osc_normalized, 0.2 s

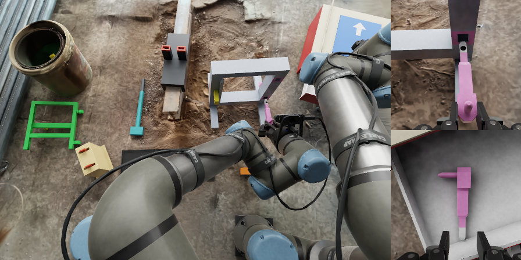R 542 -486 135, 7 -6 -100, -58 -81 0, 35. L 414 -294 79, 63 8 -77, 11 -99 -1, 23. Camera 159 -57 831, 27 6 -96, 8 -100 -4

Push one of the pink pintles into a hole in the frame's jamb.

[0.000, 0.000, 0.000, 0.000, 0.000, 0.000, 0.21, 0.045, 0.004, 0.000, 0.000, 0.001, -0.010, 1.00]
